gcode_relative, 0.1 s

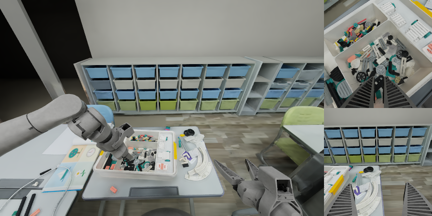R 335 -254 213, 92 1 -38, 2 -100 0, 119. L 426 200 114, 29 -16 -94, -64 -76 -7, 18. Base. Camera 45 26 666, 84 1 -55, 1 -100 0

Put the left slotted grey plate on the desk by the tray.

T1 G91 G1 X0.0 Y0.0 Z0.0 A0.0 B0.0 C0.0 S119.2
T2 G91 G1 X2.2 Y-4.8 Z-4.3 A1.5 B2.4 C-1.4 S17.6
